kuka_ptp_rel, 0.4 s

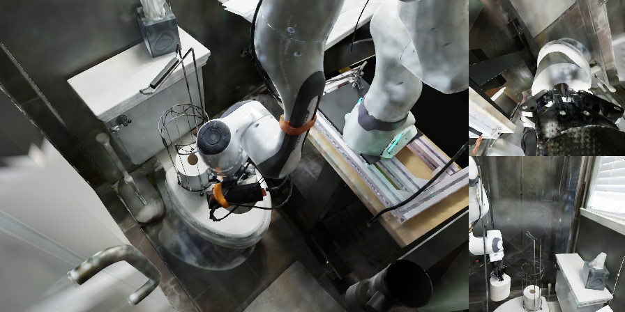R joints -2 27 -7 -141 -16 156 119, 400 -88 357, -21 -15 -97, 92 -37 -14, 17. Camera 601 274 1161, -26 -46 -85, -87 48 0

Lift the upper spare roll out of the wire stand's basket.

PTP_REL {A1 -0.42, A2 8.70, A3 -0.19, A4 5.12, A5 1.58, A6 3.03, A7 0.77}
GRIP(36.0)
